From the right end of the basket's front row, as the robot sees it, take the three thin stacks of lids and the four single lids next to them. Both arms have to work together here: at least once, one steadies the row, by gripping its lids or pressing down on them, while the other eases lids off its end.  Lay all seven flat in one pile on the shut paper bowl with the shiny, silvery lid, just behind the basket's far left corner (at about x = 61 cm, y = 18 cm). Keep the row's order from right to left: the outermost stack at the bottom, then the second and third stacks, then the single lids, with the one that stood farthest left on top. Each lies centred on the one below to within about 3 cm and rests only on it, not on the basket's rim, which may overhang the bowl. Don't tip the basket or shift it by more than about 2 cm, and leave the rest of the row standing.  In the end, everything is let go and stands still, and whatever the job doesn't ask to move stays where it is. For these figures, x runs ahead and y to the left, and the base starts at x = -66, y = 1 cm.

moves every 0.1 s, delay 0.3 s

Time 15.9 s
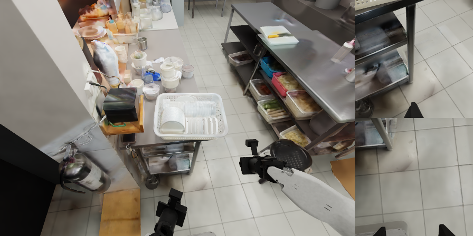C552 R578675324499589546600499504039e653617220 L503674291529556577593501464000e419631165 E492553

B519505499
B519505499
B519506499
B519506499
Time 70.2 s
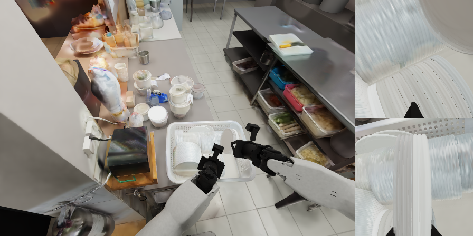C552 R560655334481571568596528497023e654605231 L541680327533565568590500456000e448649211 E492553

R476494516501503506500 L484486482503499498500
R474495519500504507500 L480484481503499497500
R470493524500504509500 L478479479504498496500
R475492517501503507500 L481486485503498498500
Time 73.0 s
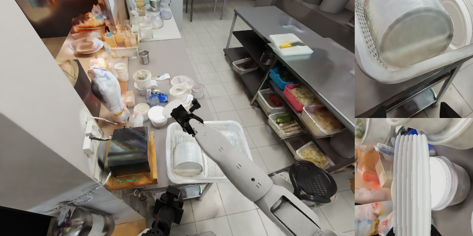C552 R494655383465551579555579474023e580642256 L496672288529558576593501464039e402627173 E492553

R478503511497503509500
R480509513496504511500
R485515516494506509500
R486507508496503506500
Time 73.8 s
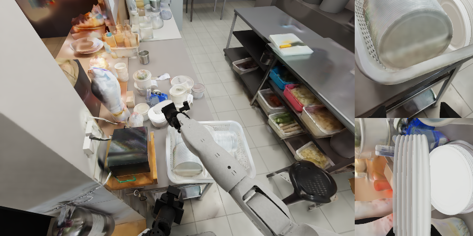C552 R481664394464551578534585461023e561640261 L497672288529557576593501463039e402627173 E492553

R491502504499501504500
R492501504499501504500
R493501505499502504500
R493500505498502504500
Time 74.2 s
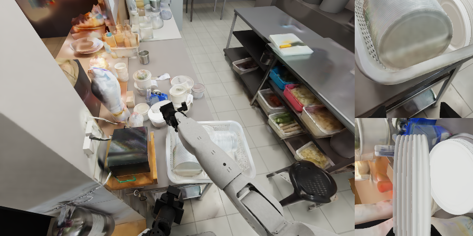C552 R479667397463551578528586457023e556639262 L497672288529557576593501463039e402627173 E492553

R493499503499501503500e500495507
R495497502e504496506
R498496502
R503497503
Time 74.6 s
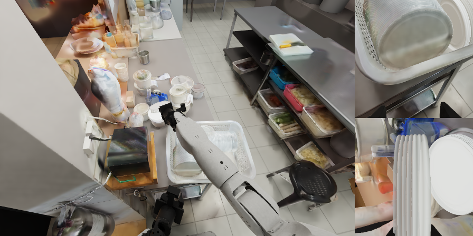C552 R477669398463552577523586454023e553638263 L497672288529557576593501463039e402627173 E492553

R502497502
R501498501
R500498501
R500498501
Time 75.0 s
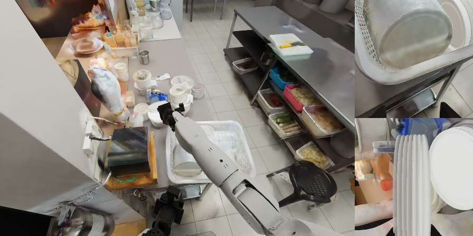C552 R475668398462551577522586454023e554638265 L497672288529557576593501463039e402627173 E492553

R500498500
R500498500
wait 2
R495507508500500500508
R490516516
R489520518
R485516515
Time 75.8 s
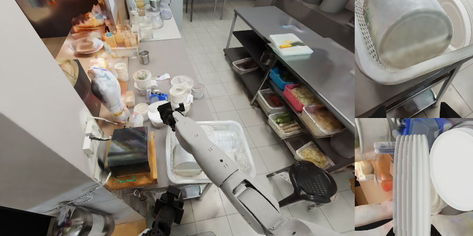C552 R475668399462550578522586455023e553637265 L497672288529557576593501463039e402627173 E492553

R488514510
R493515507
R498519500e500495507
R500522495e504498503
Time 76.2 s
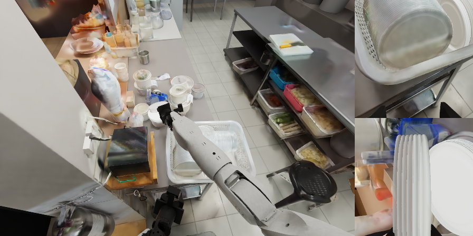C552 R473677406463551578522586455023e548634270 L497672288529557576593501463039e402627173 E492553

R501522493
R504523495
R504522494496501499500
R503520494496501498500
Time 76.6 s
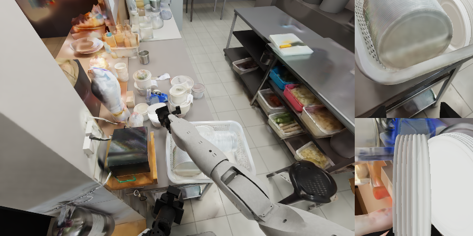C552 R471682406462548579521588457024e547632273 L497672288529557576593501463039e402627173 E492553

R505516489495500498514
R508512484495500498514e515507494
R512502477498500499508e526514484
R516492474
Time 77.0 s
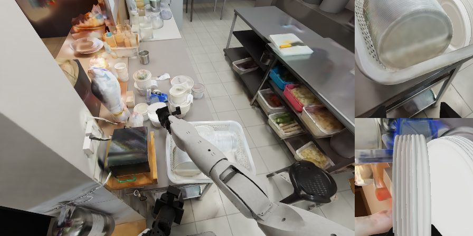C552 R471684407462547579521588458026e547632273 L497672288529557576593501463039e402627173 E492553

R516486477
R512486478
R508479482
R506472485
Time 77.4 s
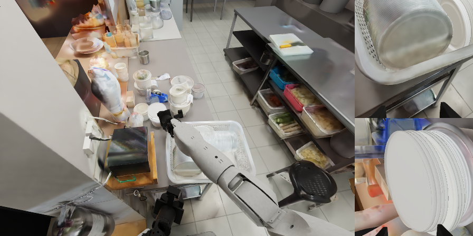C552 R474683399462550578521587455036e554636268 L497672288529557576593501463039e402627173 E492553

R506469486
R507469487
R505485490
R503499494
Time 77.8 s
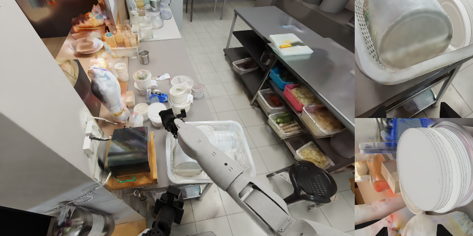C552 R477673394462550578521587455036e561639263 L497672288529557576593501463039e402627173 E492553

R502506496
R501506496
R501504498
hold
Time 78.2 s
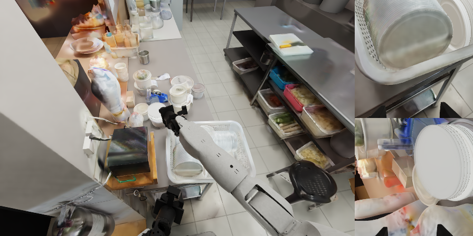C552 R478665391462549578521587456036e564640262 L497672288529557576593501463040e402627173 E492553

hold
hold
hold
hold
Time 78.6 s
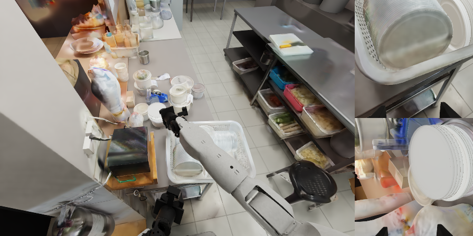C552 R479667391462550578522587455036e564640261 L497672288529557576593501463040e402627173 E492553

hold
hold
hold
hold
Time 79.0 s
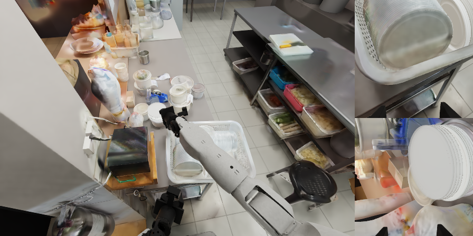C552 R479667391462550578522586455036e564640261 L497672288529557576593501463040e402627173 E492553

hold
hold
hold
hold
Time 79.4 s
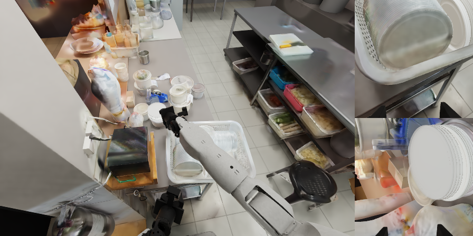C552 R479667391462550578522586455036e564640261 L497672288529557576593501463040e402627173 E492553

hold
hold
hold
hold
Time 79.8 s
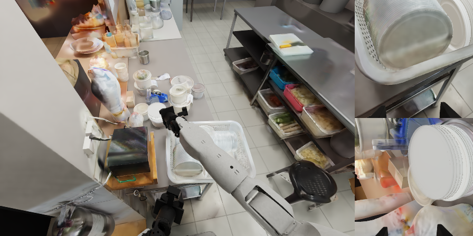C552 R479667391462550578522586455036e564640261 L497672288529557576593501463040e402627173 E492553

done
